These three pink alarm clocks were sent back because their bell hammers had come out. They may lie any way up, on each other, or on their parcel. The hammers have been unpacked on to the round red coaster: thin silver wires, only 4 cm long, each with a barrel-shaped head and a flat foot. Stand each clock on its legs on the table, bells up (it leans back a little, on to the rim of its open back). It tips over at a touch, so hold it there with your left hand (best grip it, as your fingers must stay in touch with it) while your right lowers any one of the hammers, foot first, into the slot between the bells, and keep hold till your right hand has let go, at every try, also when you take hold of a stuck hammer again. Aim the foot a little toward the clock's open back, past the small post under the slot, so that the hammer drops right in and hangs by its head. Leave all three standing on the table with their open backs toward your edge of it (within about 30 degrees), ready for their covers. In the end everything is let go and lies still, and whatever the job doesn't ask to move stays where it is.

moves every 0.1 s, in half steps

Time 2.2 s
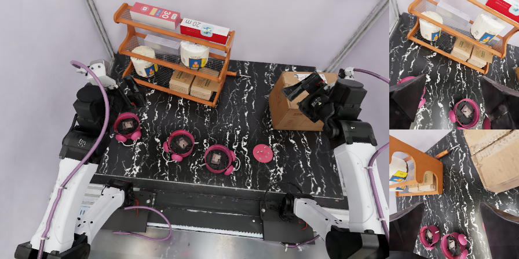C564 R585649355498548588578555471089 L450637354511524596595470497089

R487510507494496498460 L495510496499506504460
R475522513489490494460 L492520494498512509460
R456540521480482490460 L487540487494522518460
R446546524474478485478 L487554485492530524477
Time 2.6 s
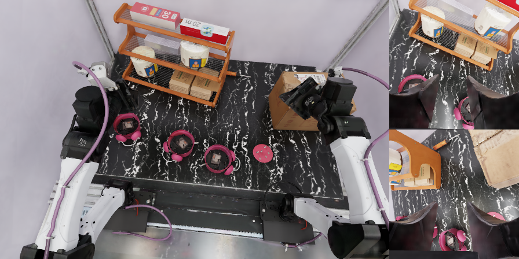C564 R580656357494556583581552471041 L447642355513528595596474495041

R450544522472474481483 L488558476492540529482
R458540518472472478493 L491562473493548532493
R474540508471470475500 L495566471493554535500
R481546498470468474500 L498568470493558535500
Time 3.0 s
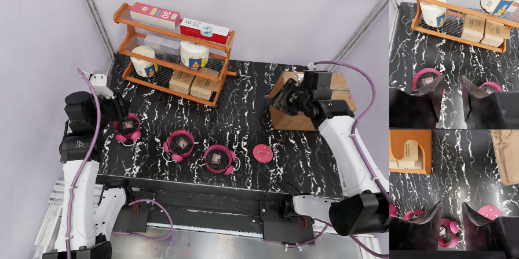C564 R573666359488571570588540475030 L442652352522536591597487482029

R487550490468466476500 L502570468493560535500
R489550484467464477500 L500570470493560535500
R488550483466462479500 L502570468493560535500
R485550481466460479500 L499576469492560534500
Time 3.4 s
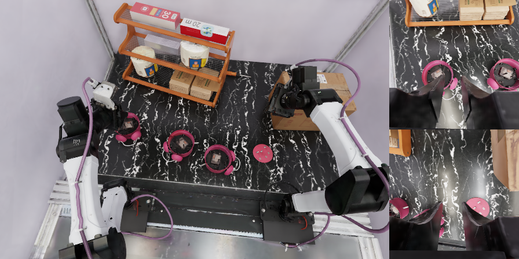C564 R573675358488583555594527481030 L439660348533543584593501463029

R483552479465458480500 L497578468490558533500
R484552478463458482500 L494578465490558533500
R486552479463458482500 L494576465491558531500
R486552479463460482500 L492574464491556531500
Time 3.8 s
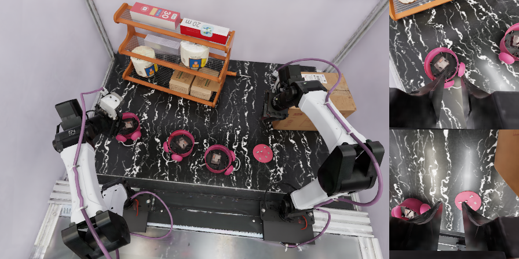C564 R571687355488594533599514496030 L434673345542557570579514441029

R484552478463460482500 L492572464492556529500
R487552477463460482500 L494572462492556529500
R494552475462460481500 L494568462492554529500
R501552473462462481500 L492570461492554529500
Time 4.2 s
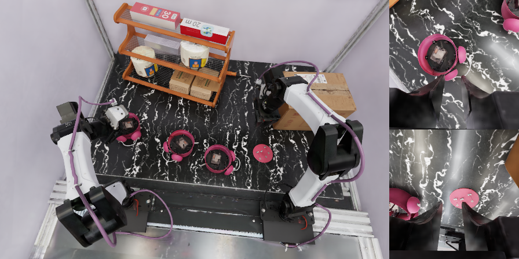C564 R568698352491599512599508512030 L431684341547568556560522423029

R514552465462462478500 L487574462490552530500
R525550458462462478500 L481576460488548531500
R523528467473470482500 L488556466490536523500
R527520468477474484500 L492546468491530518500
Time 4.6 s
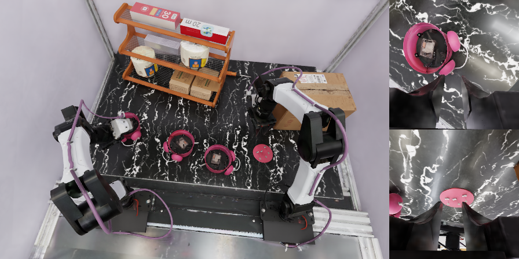C564 R570707348498600494597504526030 L428694338547577544540526412029

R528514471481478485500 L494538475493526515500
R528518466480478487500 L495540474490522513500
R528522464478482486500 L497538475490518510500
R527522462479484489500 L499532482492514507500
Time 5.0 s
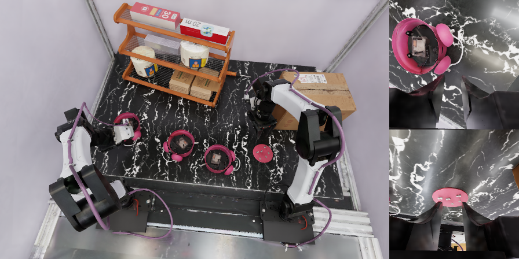C564 R573710346502599490594501533030 L427699336545581538529527408029

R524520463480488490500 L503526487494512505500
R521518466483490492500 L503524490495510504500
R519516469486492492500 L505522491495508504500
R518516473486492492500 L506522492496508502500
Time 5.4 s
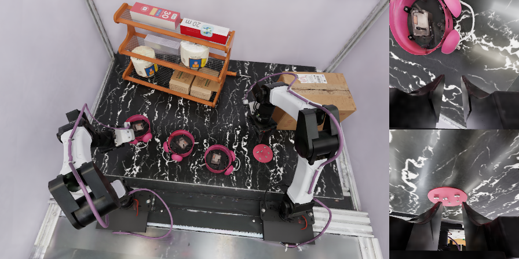C564 R574713343504599485593501537030 L426702335543583535525527407029

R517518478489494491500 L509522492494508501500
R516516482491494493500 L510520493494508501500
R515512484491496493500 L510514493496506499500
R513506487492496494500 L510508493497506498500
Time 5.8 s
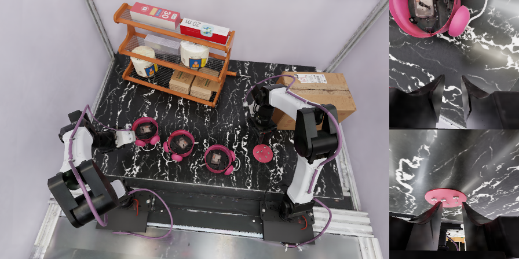C564 R575715342506598483593501538030 L425704335542584534522527406029

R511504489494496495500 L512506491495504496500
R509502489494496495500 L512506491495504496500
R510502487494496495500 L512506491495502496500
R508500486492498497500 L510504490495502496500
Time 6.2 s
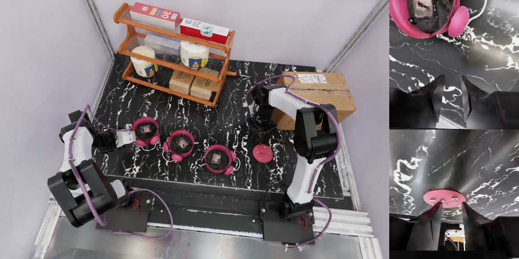C564 R576715342507598483592500539030 L425704335542584534522527406029

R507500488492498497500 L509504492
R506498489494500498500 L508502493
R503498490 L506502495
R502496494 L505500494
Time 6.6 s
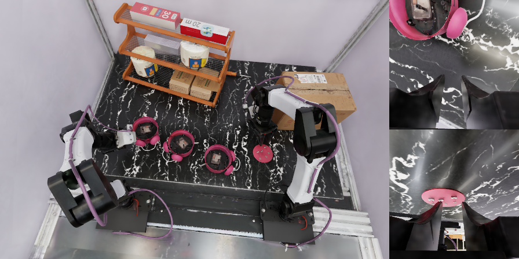C564 R577716341508598481592500540030 L426705335543584533521526406029

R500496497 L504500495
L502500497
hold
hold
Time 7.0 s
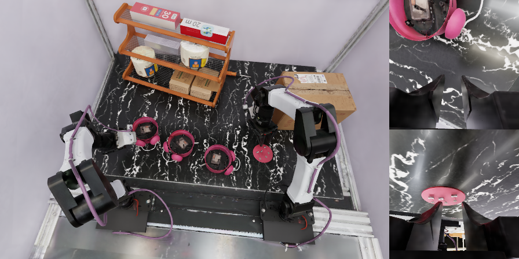C564 R577715340509598480592500540030 L426705334543584532521525406029

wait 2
R501502498 L519496495
R505506496502498501500 L537494488
R508508493502496501500 L563490480501496498500
R506510495 L569486480502490501500
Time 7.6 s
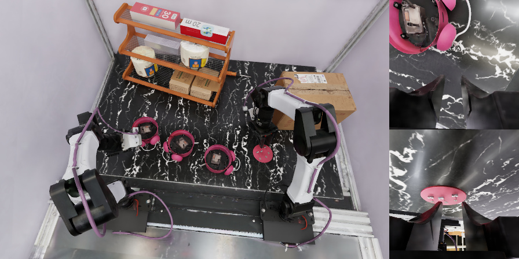C564 R577716338509597478591501541030 L434705331545584530518525405029

R506508502504496501500 L558488484502486501500
R504506508507496500500 L543492490499484502500
R504506511509498502500 L530498498499480502500
R504508511509498502500 L525498504500482503500
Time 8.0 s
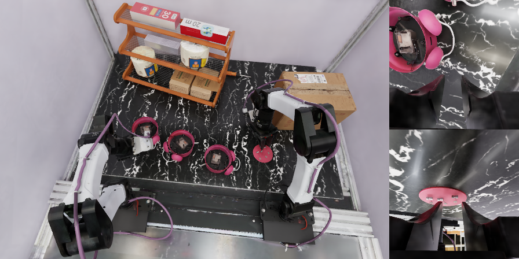C564 R578718338509597477591501542030 L444704327546584529519523404029

R503506510509498502500 L519498507503484502500
R503504512509498502500 L512494514508484503500
R502502514507500500500 L507496518508486503500
R502500514507500500500 L505498519508488503500
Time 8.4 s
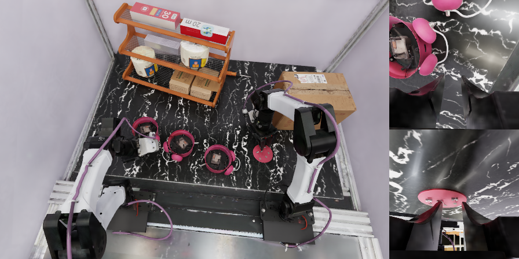C564 R578718337509597477591501542030 L447705325545585529521521405029

R502498514507500500500 L506498522508488503500
R500500513507500500500 L507500523509490502500
R501498511507500500500 L509498525510490503500
R501498508506500502500 L505496526510492503500
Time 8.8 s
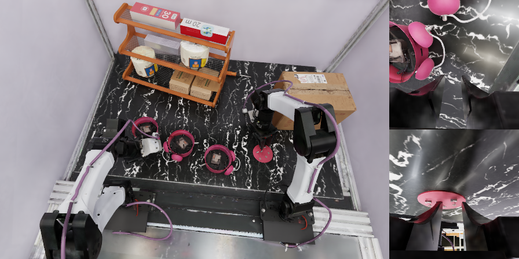C564 R578719338509597479591500542030 L450706325544585528522520405029

R501496506 L499492527513492503500
R500496503 L494490528513492503500
R500496500 L493490525512492501500
R498496499 L493490525512494501500
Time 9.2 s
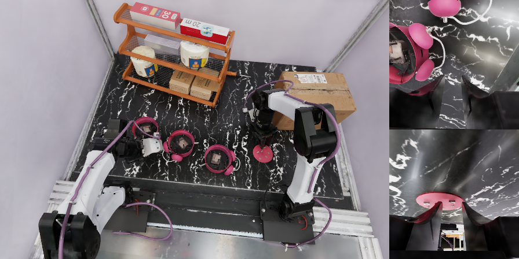C564 R578719339509598480591500542030 L450706325544585529523520405029

R498494499 L493490525510494503500
R498494499 L494492524510494503500
L497492518509496502500
L499494512
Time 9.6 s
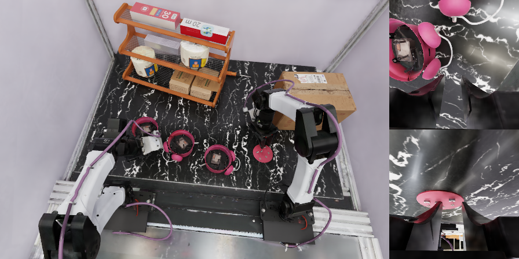C564 R578718339509598481590500543030 L449705328542584534526525407029

L499496504
L500500500
hold
hold
R499504494498500499495 L506508502497504500500
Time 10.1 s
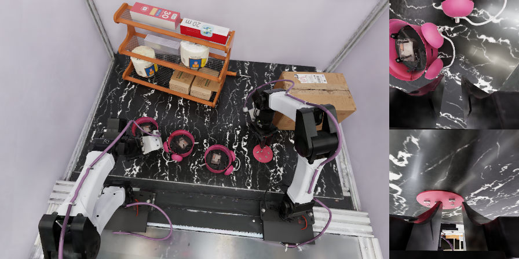C564 R578718339509598481590500543029 L449705329542584535526526407029

R500508493498500499495 L511514509494508501500
R502510491 L517524513494510501500
R500510493500498500500 L521530516494510501500
R501510496 L522530517500506500500
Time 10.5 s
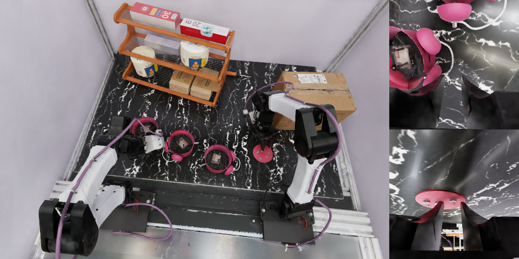C564 R579719337509597479590501543025 L451709330543585530522522405029

R501510498 L521530516
R500506503 L515518514
R501504506 L511518516
R501504506 L510518513
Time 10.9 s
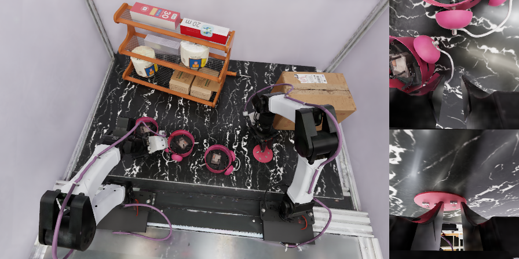C564 R579720336509597479590501543025 L453712331543585530521523405029

R502506504 L510520510
R502506504 L509516507
R502508501 L508514509
R502508501 L509514507
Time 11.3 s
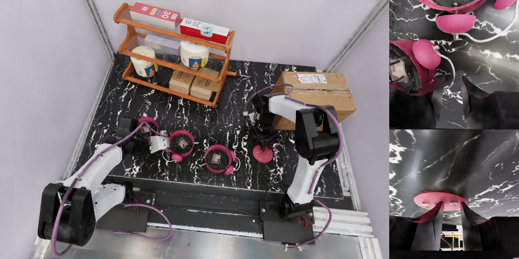C564 R579721336509597480590501543025 L454714332543585531521524405029

R503510500 L511518506
R503512500 L509518505
R503512500 L508512503
R503512500 L505506504
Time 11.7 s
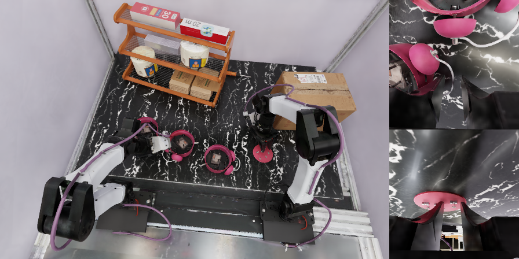C564 R579721336509598481590500543025 L455716333543585531521523405029

R503512500 L503504502
R503512500 L503504500
R503512500 L501504498
R503512500 L502504497
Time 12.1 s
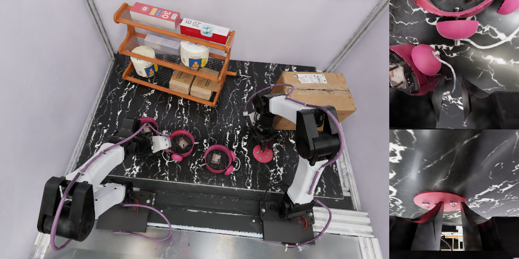C564 R579721336509598481590500544025 L456716334543585531522524405029

R503512500 L501504496
R503512500 L502504497
R503510500
R503512500
